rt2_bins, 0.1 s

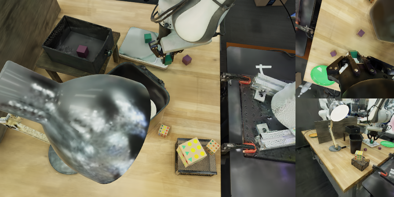R 420 -132 84, -1 6 -100, 92 39 1, 25. Camera 439 331 691, 4 -44 -90, -99 -13 2

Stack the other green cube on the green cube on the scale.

0 132 123 131 127 127 127 255
